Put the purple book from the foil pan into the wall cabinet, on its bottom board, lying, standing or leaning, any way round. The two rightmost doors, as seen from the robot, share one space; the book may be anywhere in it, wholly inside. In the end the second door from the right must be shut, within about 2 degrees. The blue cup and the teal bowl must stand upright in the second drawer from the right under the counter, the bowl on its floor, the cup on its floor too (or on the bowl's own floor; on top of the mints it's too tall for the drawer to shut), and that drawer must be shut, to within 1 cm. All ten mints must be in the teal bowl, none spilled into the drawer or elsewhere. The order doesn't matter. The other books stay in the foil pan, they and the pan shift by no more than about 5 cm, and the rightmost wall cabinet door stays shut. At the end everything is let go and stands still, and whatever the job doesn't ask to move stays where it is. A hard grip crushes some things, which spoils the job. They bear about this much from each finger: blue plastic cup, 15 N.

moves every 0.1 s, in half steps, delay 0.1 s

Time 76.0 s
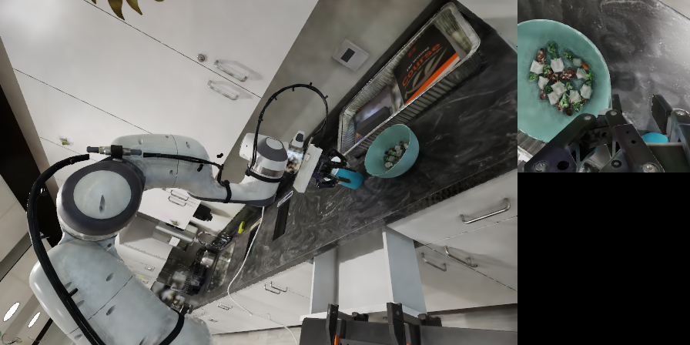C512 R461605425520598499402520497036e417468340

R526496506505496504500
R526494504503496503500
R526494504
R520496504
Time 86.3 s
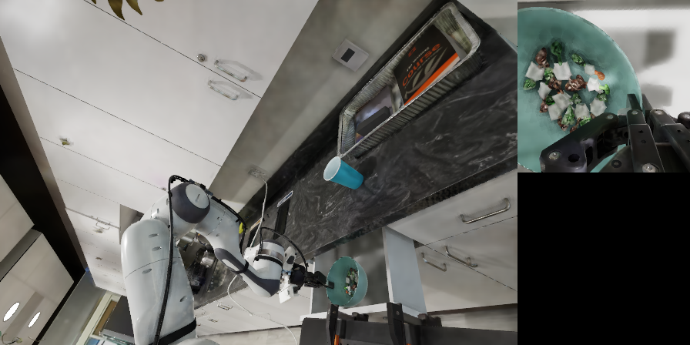C512 R360657419517598490413519546005e393496380

R486554507
R489546506
R490542504
R490540504
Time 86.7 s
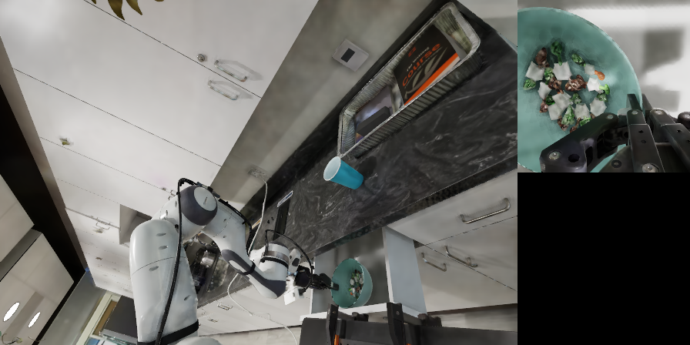C512 R359662419517598490413519546005e393501382

R488540502
R488540502
R488536502
R488530502505500504523
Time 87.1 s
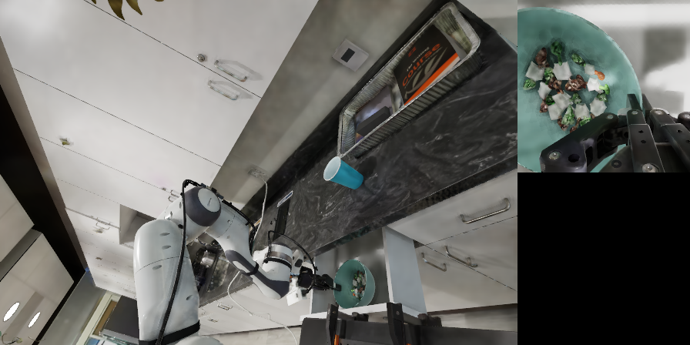C512 R359665420517598491413519546005e392503383

R488524502505500504523
R489520500505500504522
R489520500503500503513
R490520498503500503505
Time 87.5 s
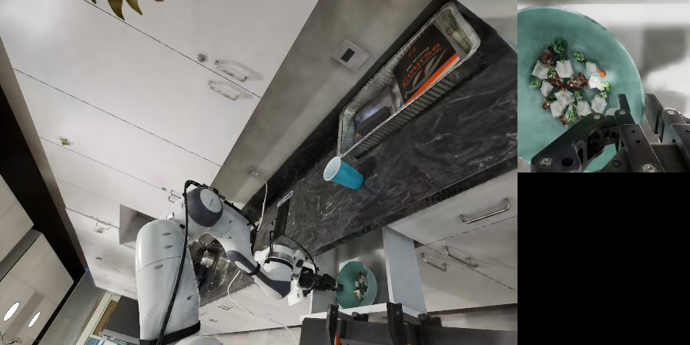C512 R359666420516598491413519546025e392505383

R493518497
R494514498
R496508500
hold
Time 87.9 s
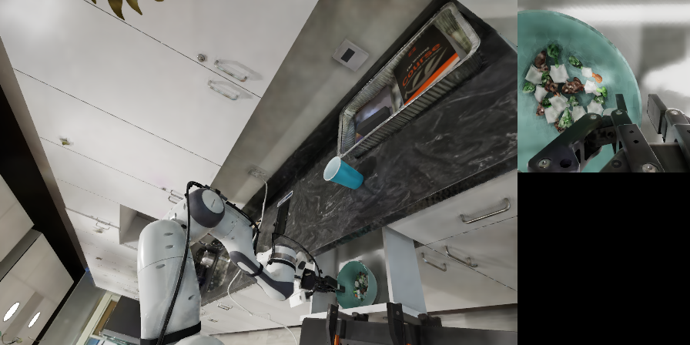C512 R358668419515599492413517546028e392506384

hold
hold
hold
hold
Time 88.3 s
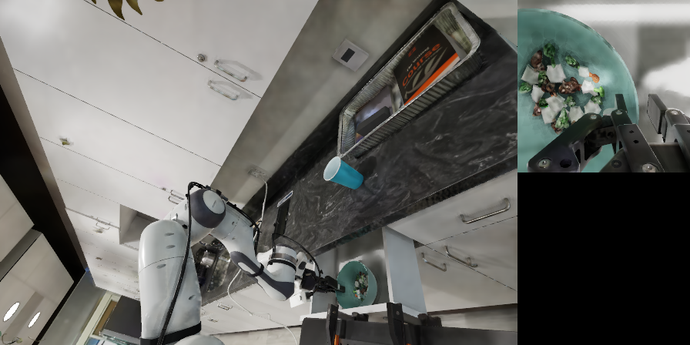C512 R358669420515599492413517546028e392506384

R501498498
R501498498
R501498498
R501498498
R501498498
R501498498
hold
R501498498
R501498498
R501498498
R501498498
R501498498
R501462498
R498428499
R498380499
R502344496
R511324489
R518316482496498494500
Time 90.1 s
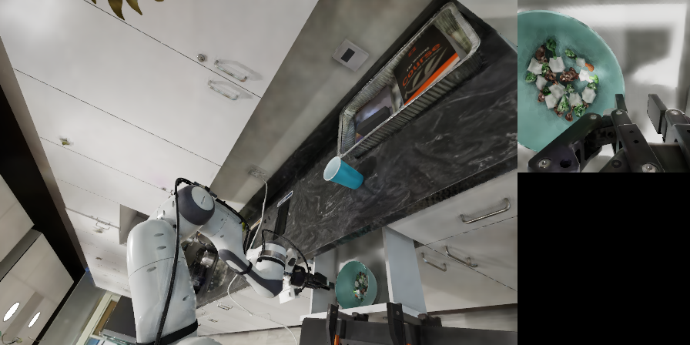C512 R355656423513599494413514548028e393497380

R543358481489484489540
R565402484481470483540e518432447
R577440491475460481540e519468469
R579464498471456481540
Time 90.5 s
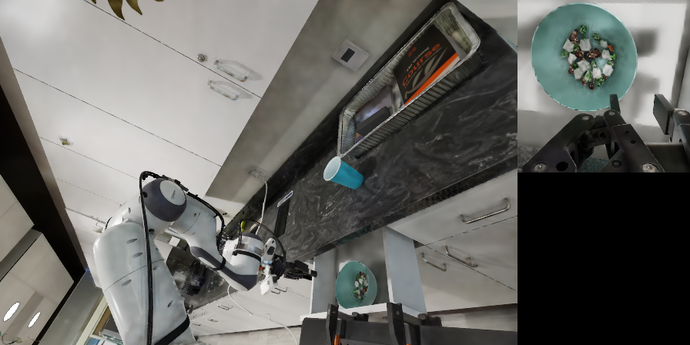C512 R360636423520598492411521541043e394482371

R573472507468454484540
R571472517467454486531
R566468523467454486523
R565468525466454488514
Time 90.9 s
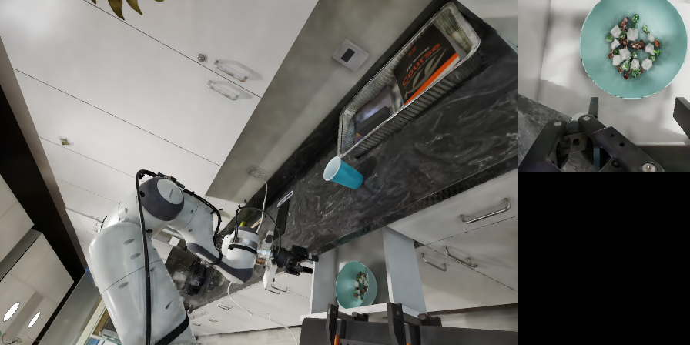C512 R372631424532594486408534516078e395480369

R564470524465456490505
R563472526465456490500
R562474528463456491500
R564476529463456491500
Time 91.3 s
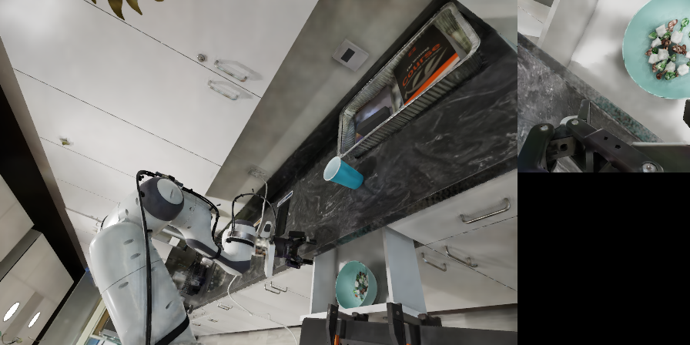C512 R383626427543588482410542490088e395480369

R564478533463456491500
R565482536463454489500
R569484537463454489500
R568484539463454489500
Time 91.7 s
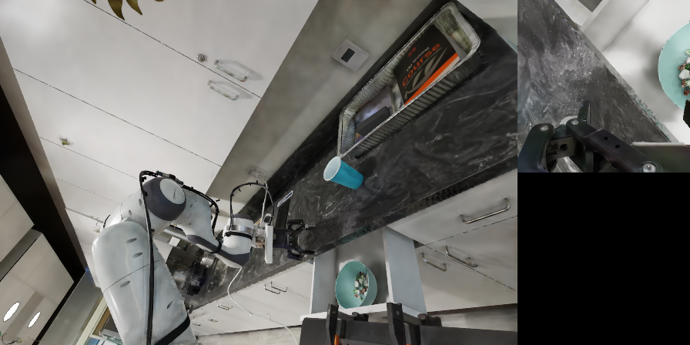C512 R392621431553582479417544465088e395481370

R570486540462454488500
R569486542462456486500
R568486544462456486500
R568488544462456486500e508538523
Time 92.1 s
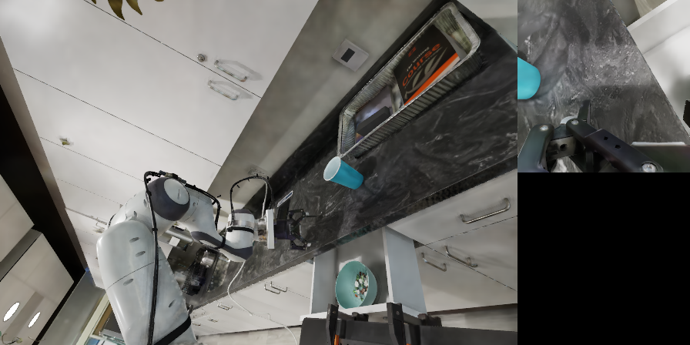C512 R403618436563575480431541441088e396483371

R568488546460456488500e510538524
R570490546460458488500
R571494547460460488500
R571494547460460488500
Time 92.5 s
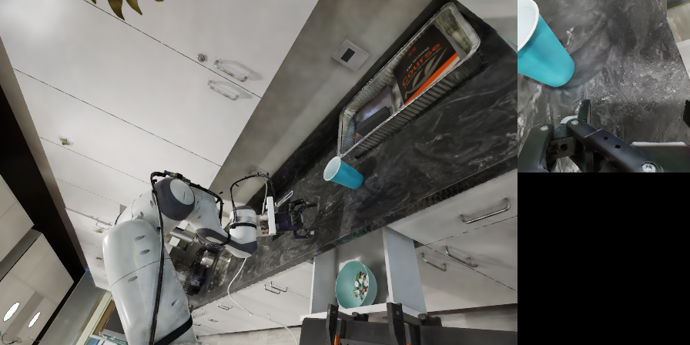C512 R412614442572567483449535421088e396486373

R571496547458460487500
R569494548458460487500
R563496546460462488500
R557496541464466487500
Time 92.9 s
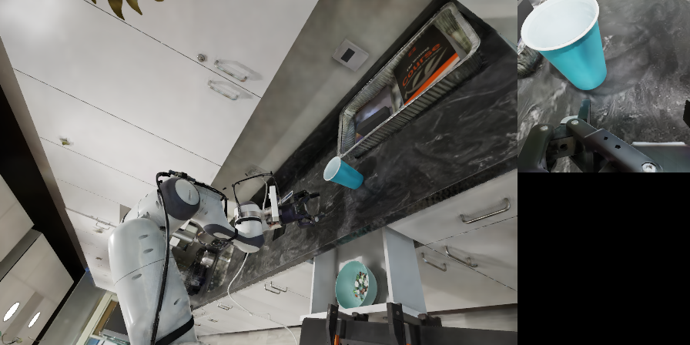C512 R422612449579560488469522408088e397489375

R548498535468472489500
R533502525477482493500
R528502520479486493500
R526502520481488494500
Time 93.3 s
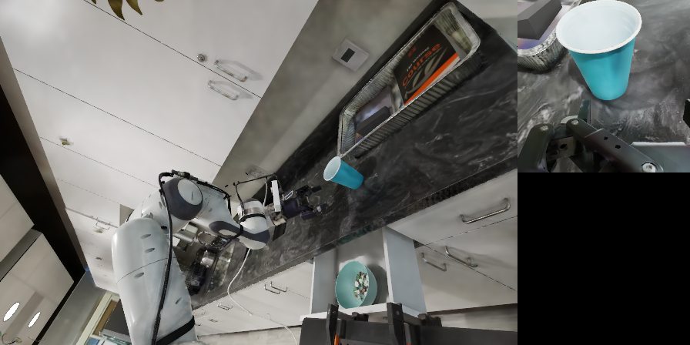C512 R429611453583555492483512402088e397490375

R526502520483488495500
R525504519483488495500
R525506517484490496500
R524508516484490496500
